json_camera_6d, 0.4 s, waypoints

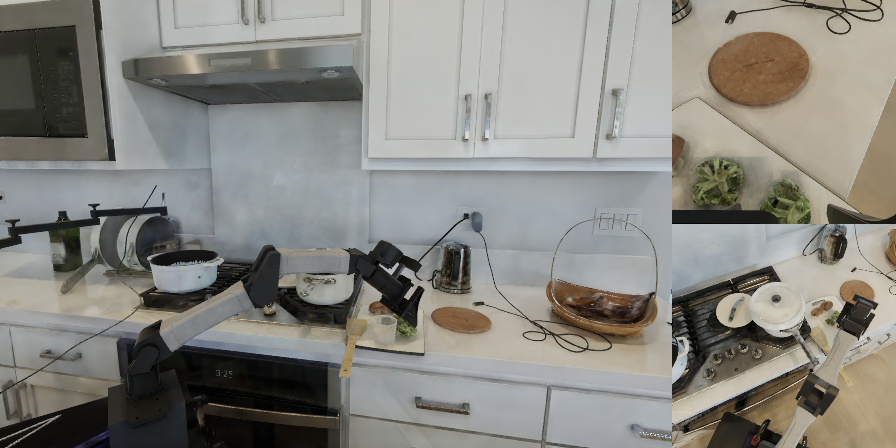R 202 274 1002, 72 58 39, 37 16 -92, 74. Camera 497, 1 -99 -17
{"arm": {"position": [0.202, 0.274, 1.002], "rotation": [0.591, -0.801, 0.099, 0.368, 0.159, -0.916], "gripper": 0.074}}

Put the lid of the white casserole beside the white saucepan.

{"arm": {"position": [0.206, 0.304, 1.005], "rotation": [0.612, -0.783, 0.109, 0.367, 0.158, -0.917], "gripper": 0.074}}
